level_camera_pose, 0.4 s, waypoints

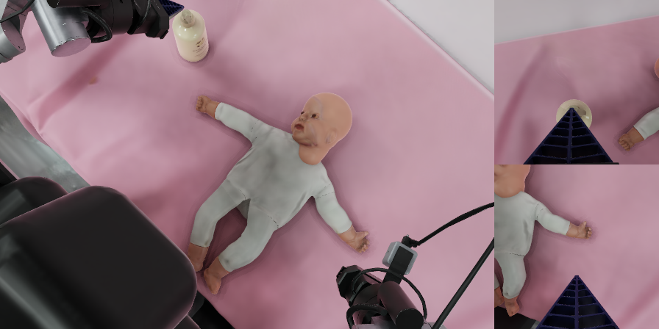R 212 957 -34, 5 93 36, 86 14 -48, 0. L -135 930 495, 64 65 41, 53 1 -85, 0. Camera 1136, 0 98 18, 100 0 0
R553739241505593536586514452000 L466733374564565541553501415000

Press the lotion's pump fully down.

R553739241505593536586514451000 L467735374565564541553500415000
